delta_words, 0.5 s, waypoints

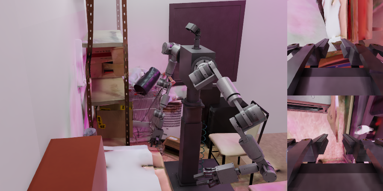R 99 1345 2183, -25 97 -2, -96 -25 -10, 38. L 291 896 1121, -91 38 15, 37 93 -6, 31. Camera 1060, 0 34 94, 100 0 0

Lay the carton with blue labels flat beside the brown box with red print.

R right 4 down 1 away 4 tipaway 0 open 2 L right 0 open 1
